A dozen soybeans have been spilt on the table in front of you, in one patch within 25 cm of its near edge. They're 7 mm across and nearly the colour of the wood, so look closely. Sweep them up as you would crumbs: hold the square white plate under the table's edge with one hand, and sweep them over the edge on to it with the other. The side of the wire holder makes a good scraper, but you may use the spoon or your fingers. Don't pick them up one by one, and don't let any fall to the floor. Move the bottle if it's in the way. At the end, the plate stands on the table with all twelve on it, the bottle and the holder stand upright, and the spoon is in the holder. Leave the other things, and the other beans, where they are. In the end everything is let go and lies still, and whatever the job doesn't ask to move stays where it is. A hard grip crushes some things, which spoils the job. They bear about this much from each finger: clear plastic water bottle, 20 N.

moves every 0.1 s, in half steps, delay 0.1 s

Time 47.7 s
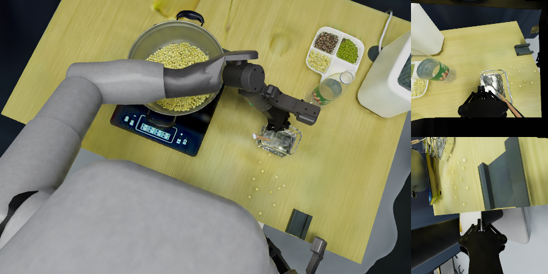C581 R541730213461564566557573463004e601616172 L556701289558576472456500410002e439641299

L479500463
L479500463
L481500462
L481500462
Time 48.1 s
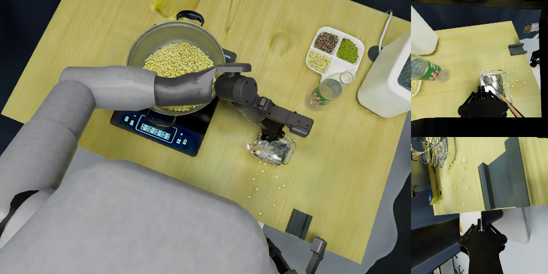C581 R541730213461564566557573463004e601616172 L553701282558576472456500410002e435643298

L481500462
L481500462
L489500477
L489502478e490514487
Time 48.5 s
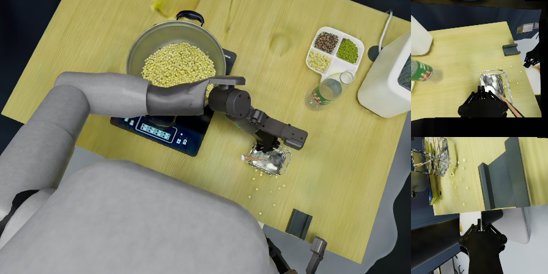C581 R541730213461564566557573463004e601616172 L549701275558576472456500410002e432646295

L489502478
L487500473
L493500488
L494500491
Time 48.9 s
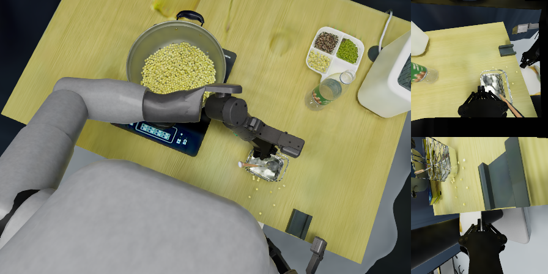C581 R541730213461564566557573463004e601616172 L548701271558576472456500410002e430648294

L494500491
L493500488
L494502490
L494502490
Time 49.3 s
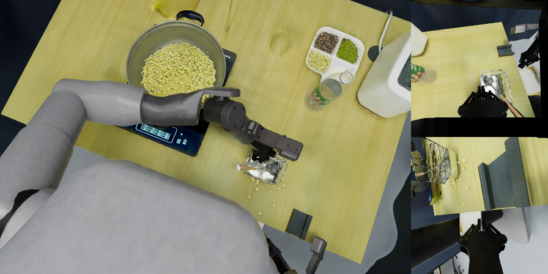C581 R541730213461564566557573463004e601616172 L547700269558576472456500410002e429648293

L494502490
L494502491
L496502495
hold
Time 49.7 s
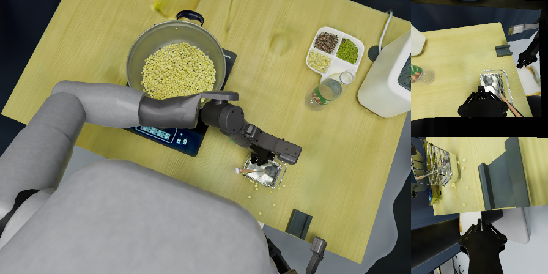C581 R541730213461564566557573463004e601616172 L546700267558576472456500410002e429649292

hold
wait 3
L491500484
L486500469
L481500458
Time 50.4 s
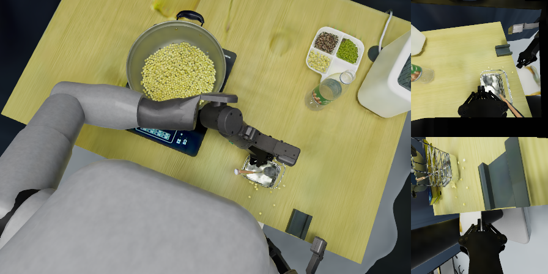C581 R541730213461564566557573463004e601616172 L544701265558577472457500410002e427650291

L481500458
L481500458
L481500458
L481500458
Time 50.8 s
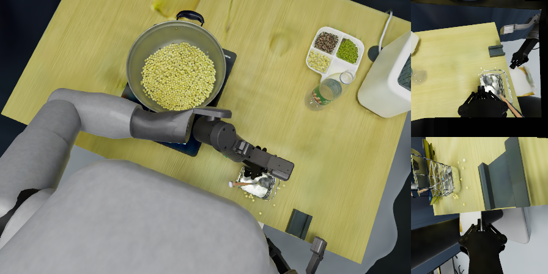C581 R541730213461564566557573463004e601616172 L541701257558577472456500410002e424652288

L482500460
L483500462
L484500465
L486500471
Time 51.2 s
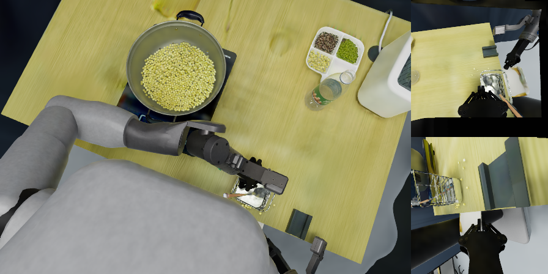C581 R541730213461564566557573463004e601616172 L537701250558576472457500410002e422654285

L488500475
L489500478
L491500478e498498501
L491502478e499498503
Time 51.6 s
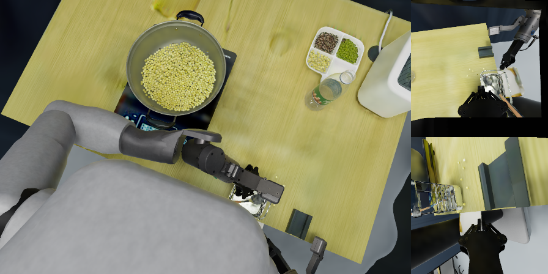C581 R541730213461564566557573463004e601616172 L535701245558576472457500410002e421655283

L490500480
L490500480
L489500478
L499482498
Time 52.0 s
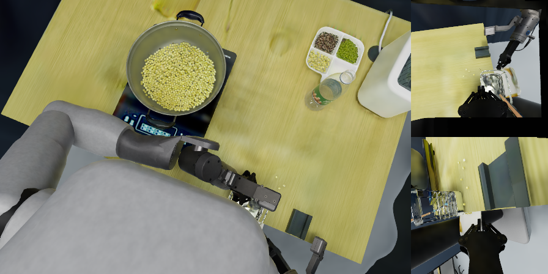C581 R541730213461564566557573463004e601616172 L533701242558576472456500410002e421655283

L509466516
L535466540
L553476548
L548488545e544478534
